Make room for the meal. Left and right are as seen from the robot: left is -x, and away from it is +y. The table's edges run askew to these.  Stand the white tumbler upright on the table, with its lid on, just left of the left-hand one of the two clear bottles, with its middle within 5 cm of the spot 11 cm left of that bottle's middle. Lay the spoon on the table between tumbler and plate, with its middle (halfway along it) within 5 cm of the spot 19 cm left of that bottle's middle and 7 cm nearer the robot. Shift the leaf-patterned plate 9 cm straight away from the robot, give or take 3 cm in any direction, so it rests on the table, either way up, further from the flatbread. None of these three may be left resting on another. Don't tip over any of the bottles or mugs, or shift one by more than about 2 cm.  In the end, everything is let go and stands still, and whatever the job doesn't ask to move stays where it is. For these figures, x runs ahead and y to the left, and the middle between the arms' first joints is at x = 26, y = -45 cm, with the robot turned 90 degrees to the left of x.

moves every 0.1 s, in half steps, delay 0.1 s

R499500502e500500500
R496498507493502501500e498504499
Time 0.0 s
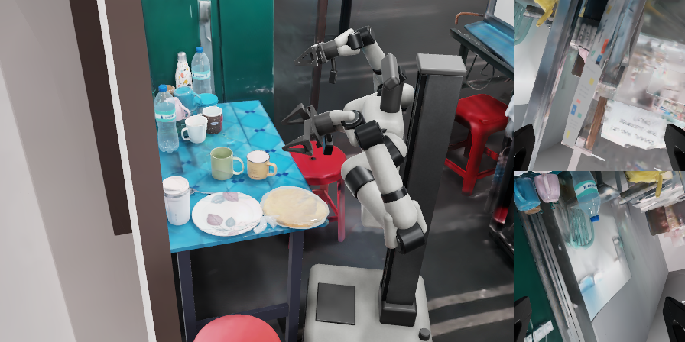C535 R535700703408539510478470407089e626745731 L517701581409539513499531405089e596746531

R492496512486502502500e498508499
R487494518477502502500e496512498
R483490521471500506500e496516498
R480490526463500506500e496522496
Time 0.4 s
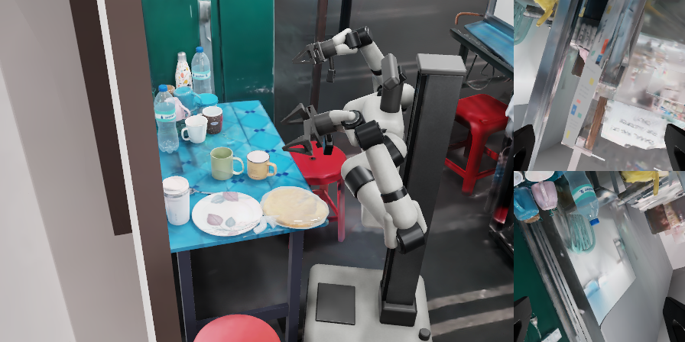C535 R533701705408540505478459411089e625747731 L517701581409539513499531405089e596746531

R478488536458502508500e496526494
R473486545453504510500e493528492
R471486555447506512500e491532491
R468488560442506514500e487536489
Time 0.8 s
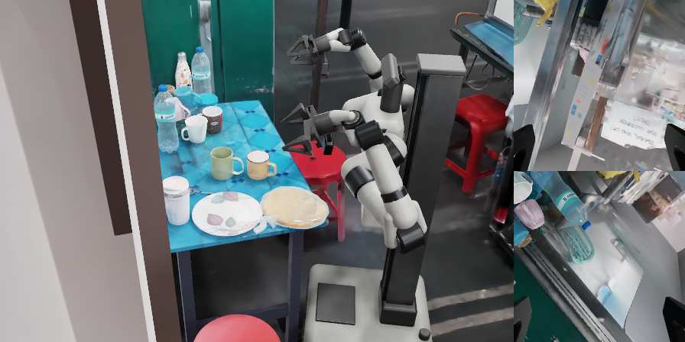C535 R527700711407535493480433429089e624752730 L517701581409539513499531405089e596746531

R465488565438506516500e486538488
R461494574434506516500e482540487
R458502580432508516500e478542485
R454512584430508515500e473544482
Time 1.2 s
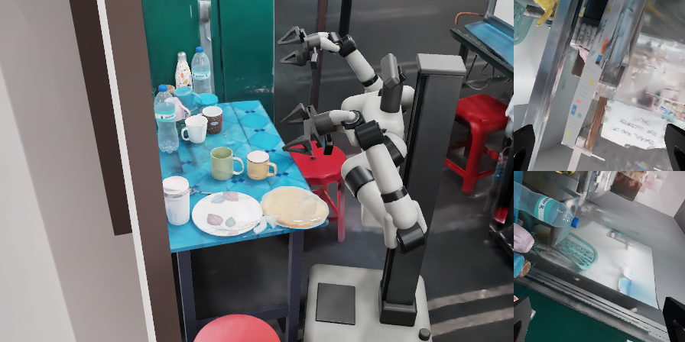C535 R519700723404521482486407467089e621760727 L517701581409539513499531405089e596746531

R449520584428510516500e469546480
R443534583426512515500e465546476
R438548576427512513500e462546472
R431562567428510511500e457544470
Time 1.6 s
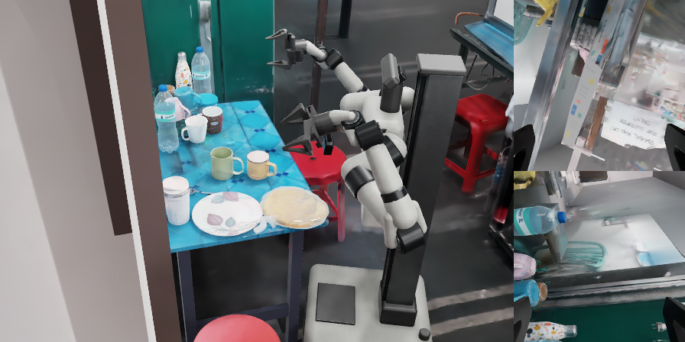C535 R508706739402502482495402520089e616769723 L517701581409539513499531405089e596746531

R426572555427512508500e453542468
R420584536428510505500e449540464
R413590513431508499500e445538462
R407596490434508494500e441534457
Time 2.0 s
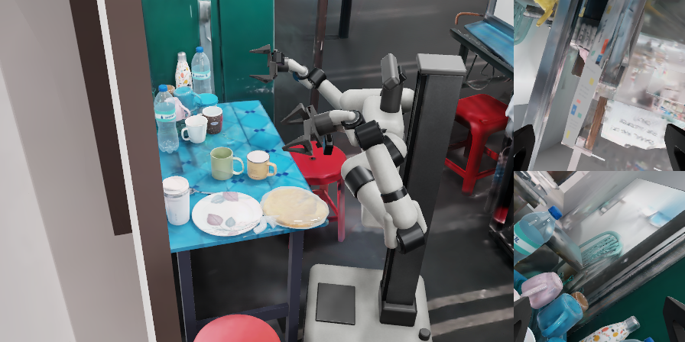C535 R492723747401490491501425567089e607777716 L517701581409539513499531405089e596746531

R403594461439506492500e440530455
R403590434443502490500e438524454
R406584409447500485500e439518452
R411572387454498484500e437514451
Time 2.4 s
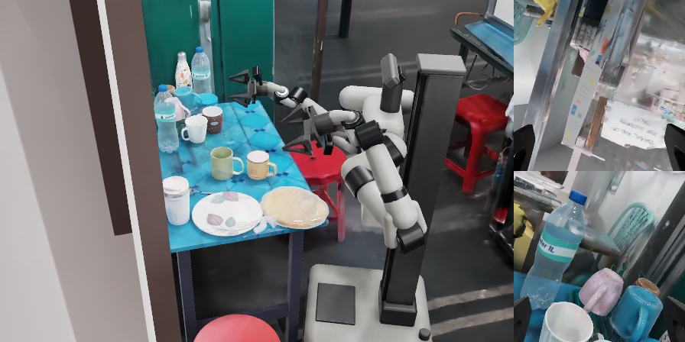C535 R472744737400496497498462592089e595783706 L517701581409539513499531405089e596746531

R417560365461494483500e438508449
R429548351467490481500e440504450
R441532339472488480500e442498451
R453518334478486480500e444494450
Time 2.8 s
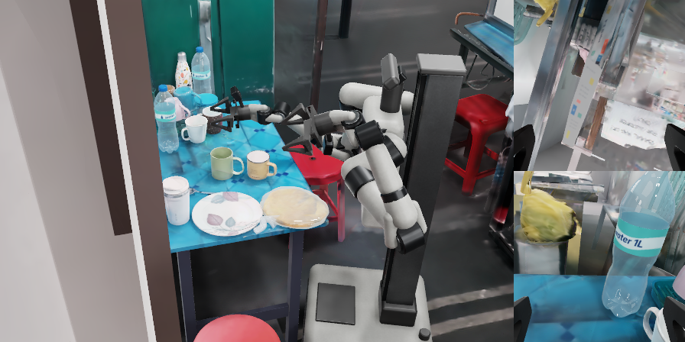C535 R457758707401508490490490599089e584785696 L517701581409539513499531405089e596746531

R465504331485484481500e446492451
R481494335491484482500e450488453
R493484343496484485500e455486456
R502480352499484488500e460484458
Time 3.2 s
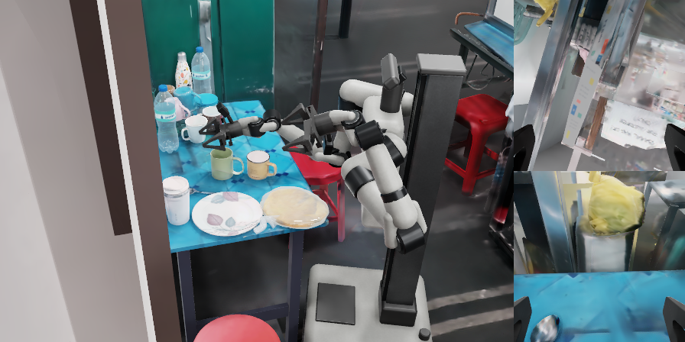C535 R451760673405521477477503597089e574784687 L517701581409539513499531405089e596746531

R510478367501486489500e463484462
R516476381504486491500e468484466
R518474395505486494500e470484470
R520476410507488495500e476484472
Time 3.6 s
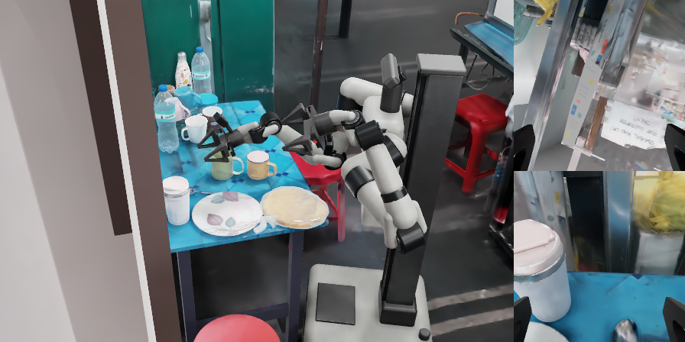C535 R454757645410528467467505594089e568781679 L517701581409539513499531405089e596746531

R520480427508492497500e480486477
R517482444507494499500e484488483
R512488461505496498500e487490489
R506494478e490492493
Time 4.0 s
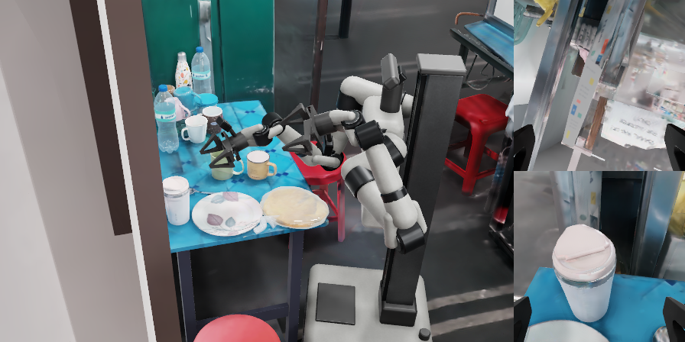C535 R458753632412531463462502592089e565779675 L517701581409539513499531405089e596746531

R502498487e495496497
R501502494
R501500494
R501500494
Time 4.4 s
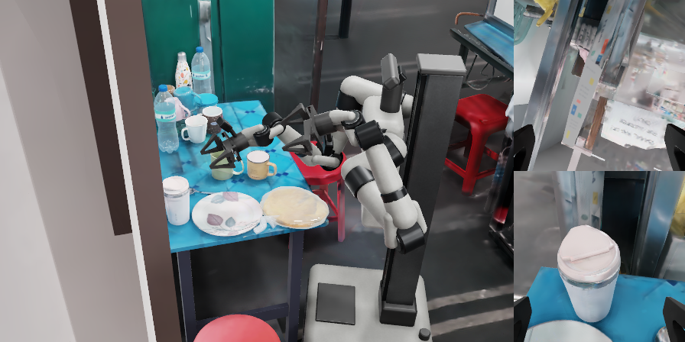C535 R459752630412531463462501592089e564778674 L517701581409539513499531405089e596746531

R501500494
R501500494
R500500496
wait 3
R492520494
R484540488
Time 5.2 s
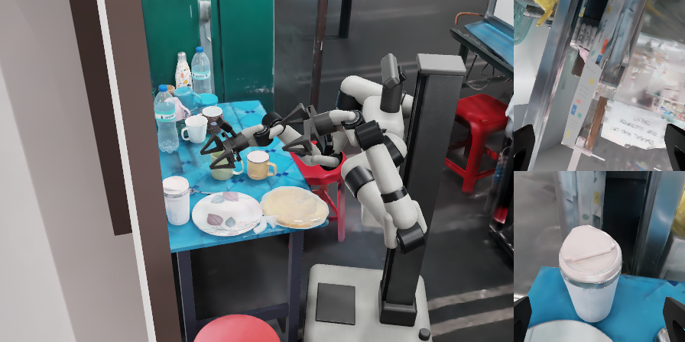C535 R458753630413532463461501592089e564778674 L517701581409539513499531405089e596746531

R475558483
R471568486
R471570490
R473566487
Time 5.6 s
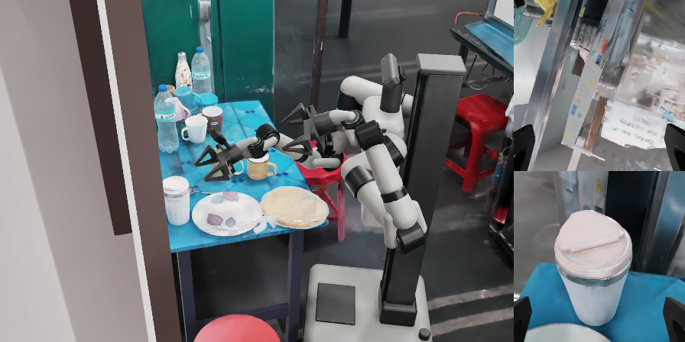C535 R453763626413532463462501592089e565779674 L517701581409539513499531405089e596746531

R470564483e507506477
R471566481e504504473
R483540489
R470528489
